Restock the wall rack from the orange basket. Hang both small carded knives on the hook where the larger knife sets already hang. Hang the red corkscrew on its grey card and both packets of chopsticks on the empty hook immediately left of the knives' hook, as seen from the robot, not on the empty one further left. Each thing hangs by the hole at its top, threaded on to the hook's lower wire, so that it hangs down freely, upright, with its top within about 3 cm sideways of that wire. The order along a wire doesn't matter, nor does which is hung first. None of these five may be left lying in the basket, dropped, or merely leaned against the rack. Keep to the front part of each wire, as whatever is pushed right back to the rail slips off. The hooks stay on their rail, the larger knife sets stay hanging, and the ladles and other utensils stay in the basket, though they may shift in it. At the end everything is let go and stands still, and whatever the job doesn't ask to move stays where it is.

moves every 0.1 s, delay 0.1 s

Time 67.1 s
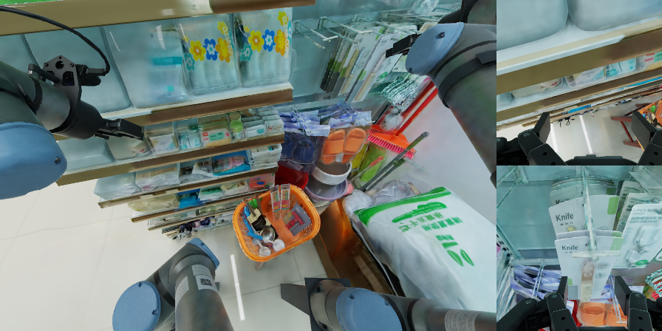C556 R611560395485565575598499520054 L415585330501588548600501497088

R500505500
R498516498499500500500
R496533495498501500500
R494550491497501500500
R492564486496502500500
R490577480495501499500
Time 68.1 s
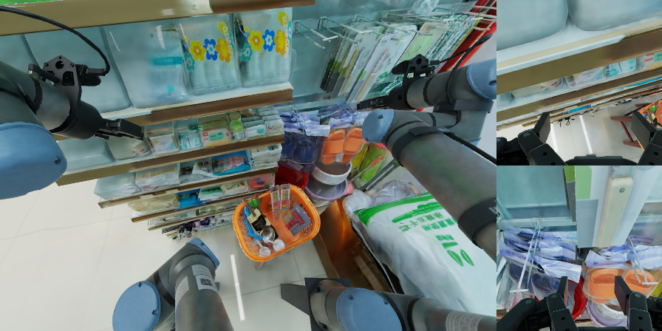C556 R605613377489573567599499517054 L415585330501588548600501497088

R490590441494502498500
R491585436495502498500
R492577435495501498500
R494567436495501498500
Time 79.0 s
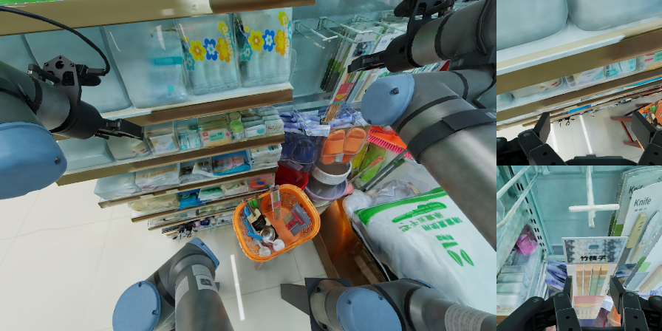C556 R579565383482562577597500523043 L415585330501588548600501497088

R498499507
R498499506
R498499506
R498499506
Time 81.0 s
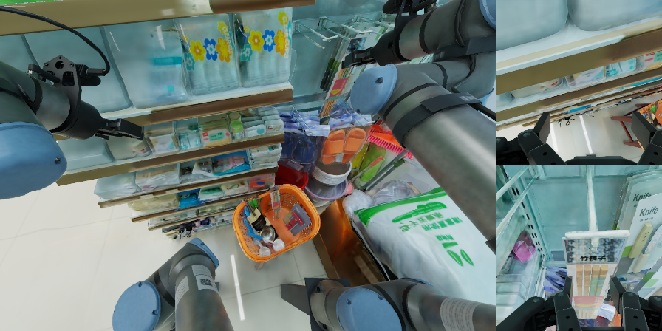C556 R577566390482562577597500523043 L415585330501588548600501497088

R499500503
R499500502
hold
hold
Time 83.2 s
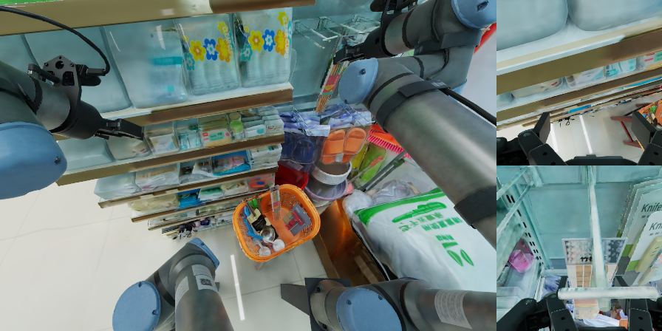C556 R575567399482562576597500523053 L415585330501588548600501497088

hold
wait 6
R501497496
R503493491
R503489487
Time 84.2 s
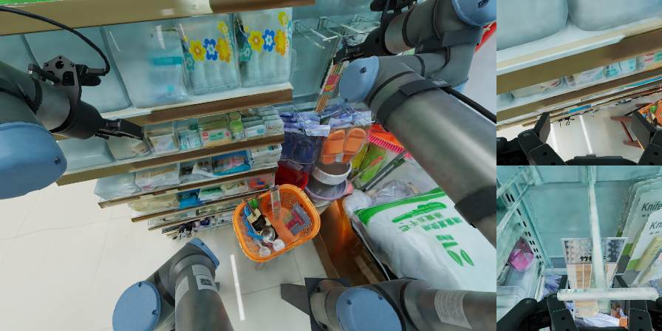C556 R575566398482562576597501523053 L415585330501588548600501497088

R503489487
R503489487
R503490487
R502493491
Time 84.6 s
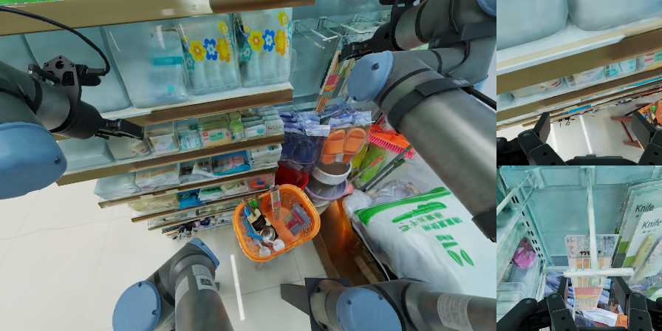C556 R576562394482562576597501523053 L415585330501588548600501497088

R501497496
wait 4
R501504498
R503517494499499499500
R507536487498499498500
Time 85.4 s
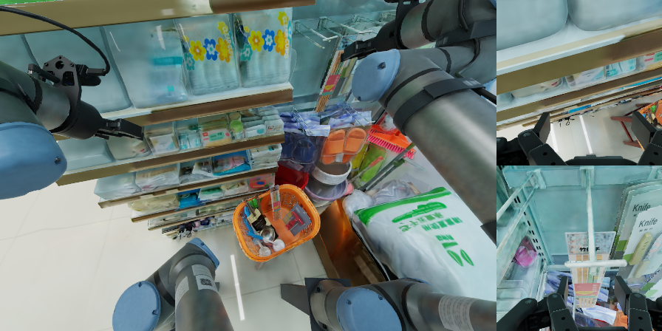C556 R577564392482563576597501523053 L415585330501588548600501497088

R510555479496498497500
R513570470494498497500
R515582462493498497500
R516590453493498497500
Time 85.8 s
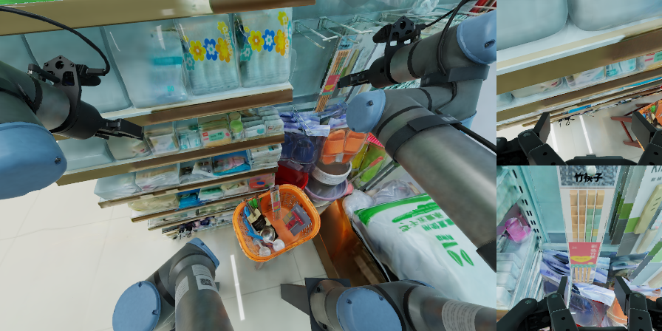C556 R581587382482568571597499525053 L415585330501588548600501497088

R516593446493497497500
R516593439492497497500
R515588436492497498500
R513581435493498498500
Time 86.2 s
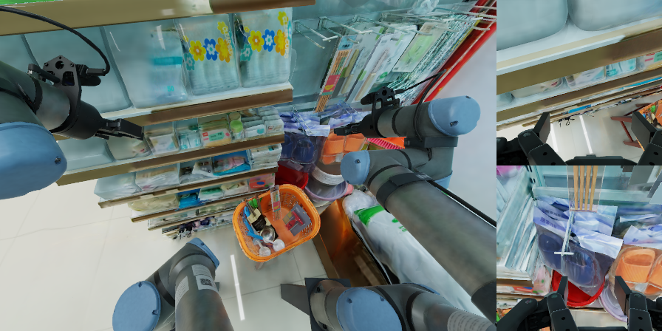C556 R588625358483576562596498529053 L415585330501588548600501497088

R510572438494498499500
R507559445495498499500
R505544456496498499500
R503526473
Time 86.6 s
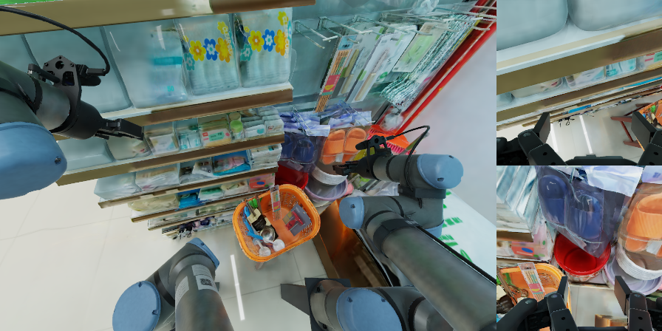C556 R590646339482580557595499532053 L415585330501588548600501497088

R502512488
R501503498
hold
hold
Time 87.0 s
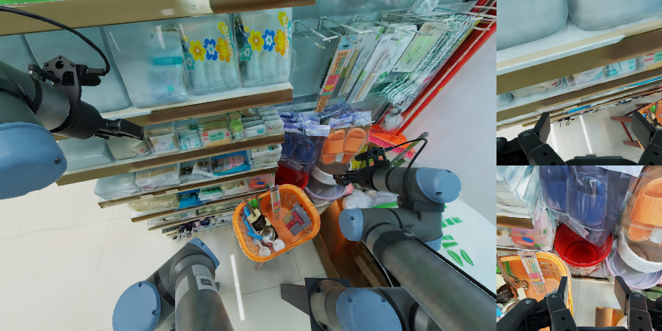C556 R590647338482581557595498532053 L415585330501588548600501497088

hold
R498503502
R491511508498500500500
R482523516497499500500
R472535523496499500500
R463546527496499500500
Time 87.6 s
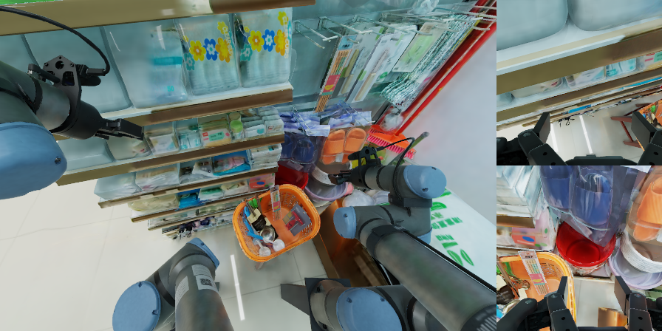C556 R585654342482582554594499533053 L415585330501588548600501497088

R454556526495499500500
R448565522495498500500
R444570516495498499500
R443573508496498499500
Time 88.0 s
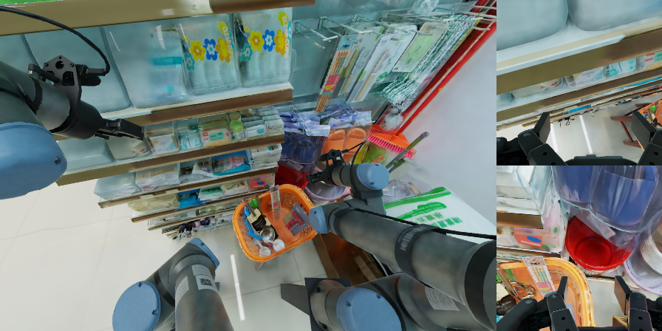C556 R567676351481585549594501535053 L415585330501588548600501497088

R444573500496498498500
R448570492496498498500
R454565487497498498500
R462556484498498499500
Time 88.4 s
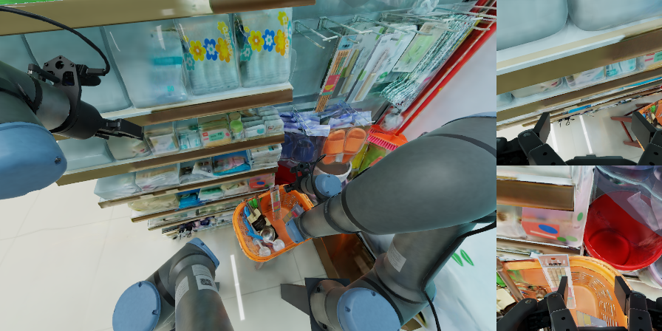C556 R546704349481588544593501537053 L415585330501588548600501497088

R471547484
R479535486499499499500
R488522490
R495509495
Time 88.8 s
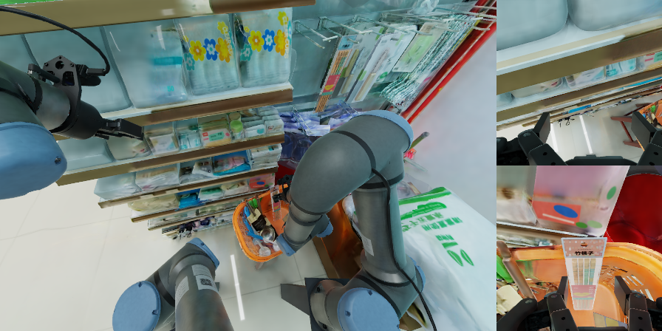C556 R539716344482588543592500539053 L415585330501588548600501497088

R499502499
hold
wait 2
R499505502
R498510504
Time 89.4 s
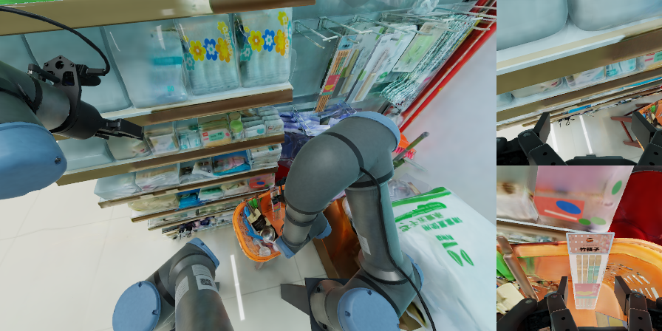C556 R539717344482588543592500538053 L415585330501588548600501497088

R497513506500501499500
R497513506
R497513506
R497514506
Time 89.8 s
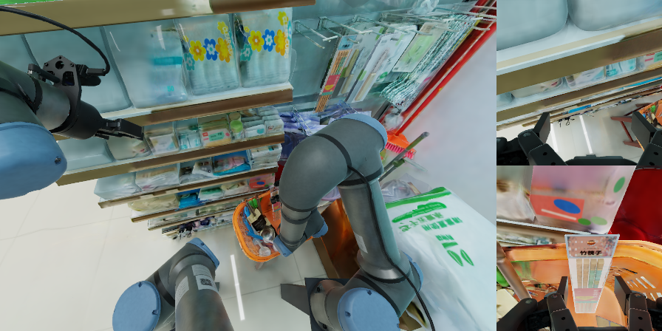C556 R538721346483589543593499538053 L415585330501588548600501497088

R498510505
R499508504
R499505503
R499505503
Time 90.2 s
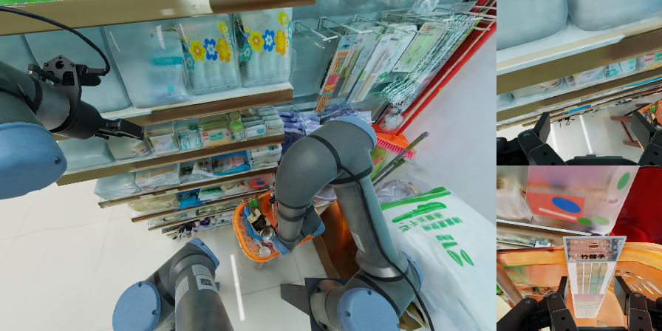C556 R537725348483589543593499538053 L415585330501588548600501497088

R499503502
R500501500
R500500500500500500460
R500500500500500500460
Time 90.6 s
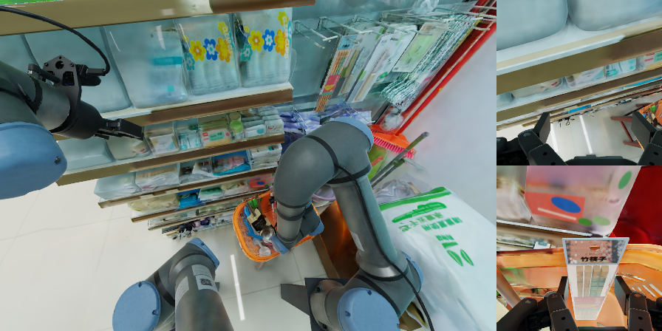C556 R537725348483589543593499538052 L415585330501588548600501497088

R500500500500500500460
R500500500500500500460
R500500500500500500460
R500500500500500500460
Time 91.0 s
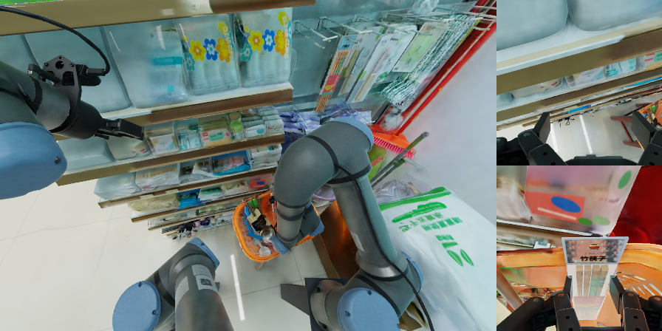C556 R537725348483589543593499538043 L415585330501588548600501497088

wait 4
R499494501
R499488503
R499483503
R499483503
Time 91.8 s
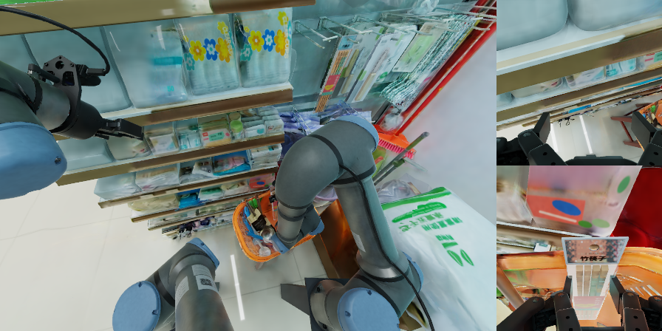C556 R536722349483589543593499538043 L415585330501588548600501497088

R499487502
R499487503
R499486502
R499483503
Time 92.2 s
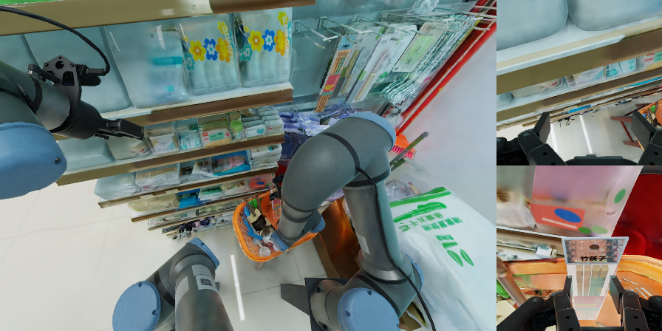C556 R536717350483589543593499538043 L415585330501588548600501497088

R499483503
R499487503
R500493501
hold
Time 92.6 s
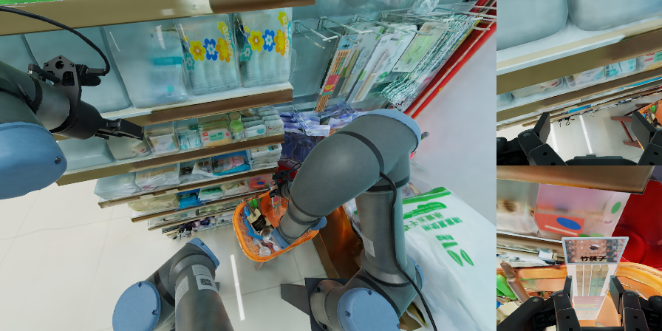C556 R536712351483589543593499538043 L415585330501588548600501497088

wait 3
R501496501
R503485504501501501490
R506470508502501501490
R511454511504501502490
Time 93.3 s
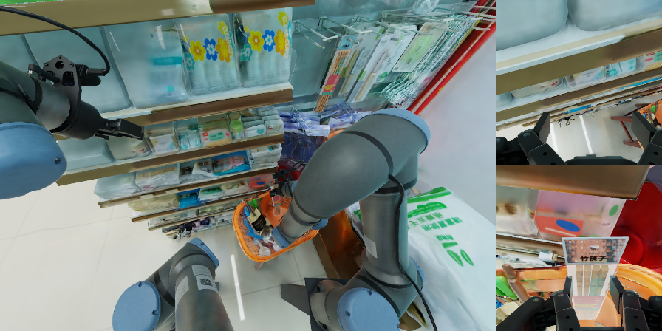C556 R537708352483588544593500537043 L415585330501588548600501497088

R515442511505501502490
R520433509506502503490
R524427505506502503490
R529425500506502502490
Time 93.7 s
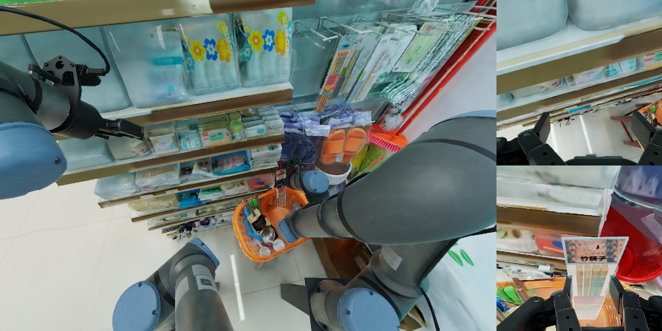C556 R543685355481584550594500535043 L415585330501588548600501497088

R532426495506502502490
R533430490507503502490
R533437486507503502490
R531445483506502501490
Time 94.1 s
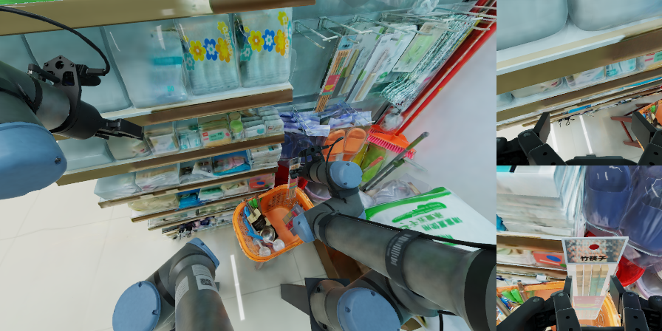C556 R555659352481579558595500532043 L415585330501588548600501497088

R527456483504501501490
R520468485503501501490
R512481490
R505492495
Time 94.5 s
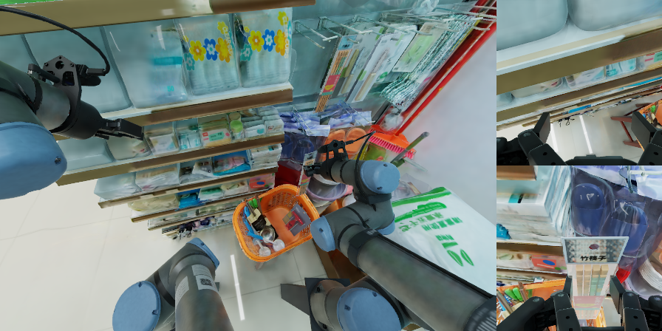C556 R563646347480576562595499531043 L415585330501588548600501497088

R502498499
hold
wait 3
R500496504
R499483514502501501490
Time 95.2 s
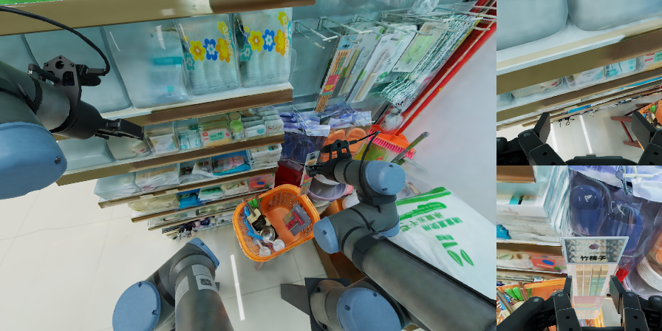C556 R563645347481576562595499531043 L415585330501588548600501497088

R500464529503501501490
R502443541504502502490
R507426549505502502490
R512413551506502503490
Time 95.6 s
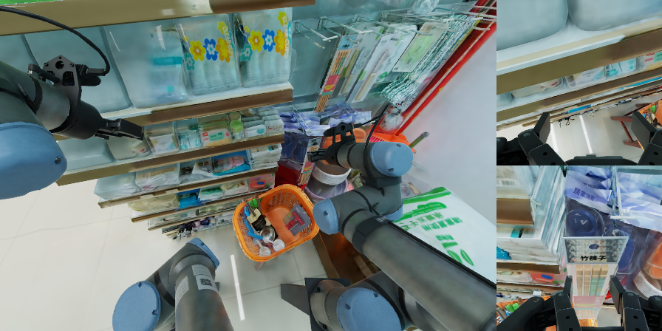C556 R565623362480572566596500528043 L415585330501588548600501497088

R517404550507502503490
R522398544506502502490
R525399535506503502490
R526405526506502501490
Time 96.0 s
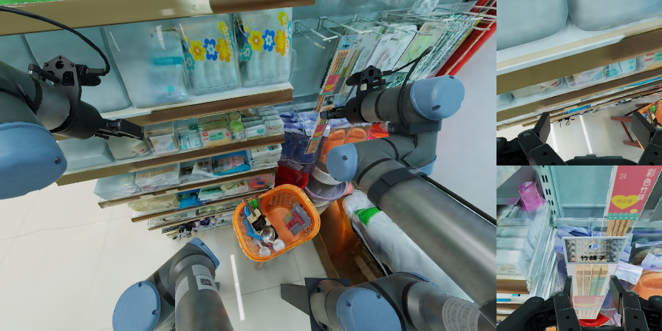C556 R571591376480567572597501526043 L415585330501588548600501497088

R524418518506502501490
R520436511505501500490
R513460505
R506484502
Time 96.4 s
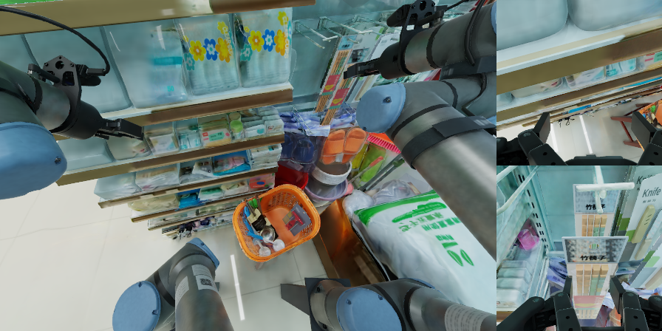C556 R579566381481562576597500524043 L415585330501588548600501497088

R501497500
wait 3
R499500504
R498500507
R498500510
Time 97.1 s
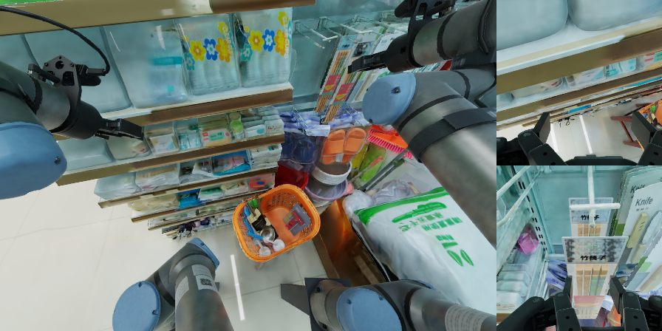C556 R579565383481562576597500524043 L415585330501588548600501497088

R498499507
R498499507
R498499506
R498500507
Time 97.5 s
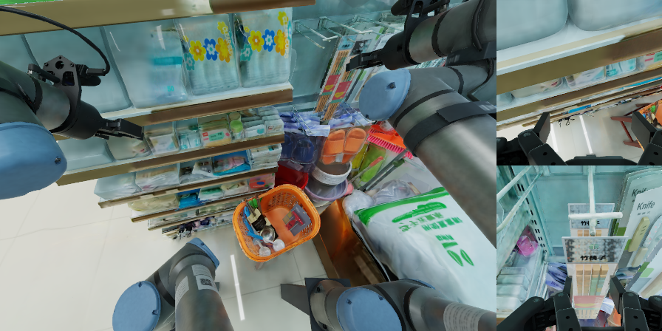C556 R578565385481562576597500524043 L415585330501588548600501497088

R498500506
R498500506
R499500505
R499499505
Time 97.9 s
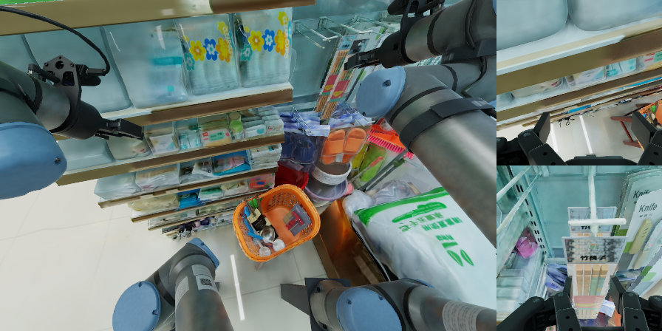C556 R578565387481562576597500524043 L415585330501588548600501497088

R499500504
R499500504
R499500504
R499500504
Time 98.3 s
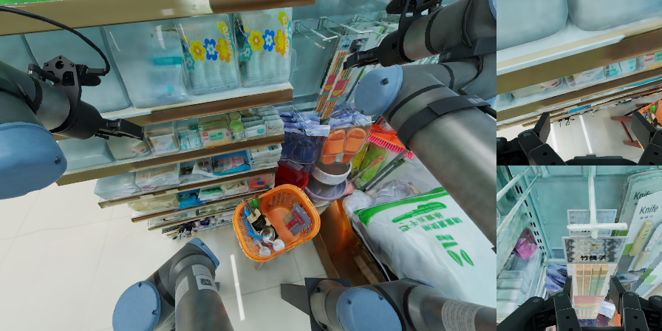C556 R578565388481562576597500524043 L415585330501588548600501497088

R499500503
R499500503
R499500503
R499500503
